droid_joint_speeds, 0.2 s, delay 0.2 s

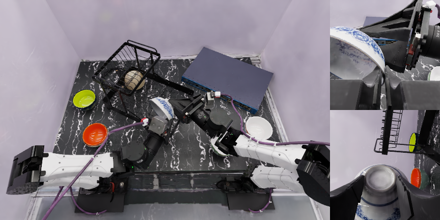R joints 49 70 29 41 9 85, 254 6 257, 76 65 1, 7 -7 -100, 49. L joints -79 61 27 42 -48 4, 186 18 257, 86 -50 9, -51 -86 3, 5. Camera -126 25 850, 51 2 -86, 0 -100 -2

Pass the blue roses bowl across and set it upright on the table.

[0.00, 0.01, -0.01, 0.05, 0.00, 0.02, 0.32, 0.00, 0.00, -0.02, 0.01, 0.00, 0.00, 1.00]
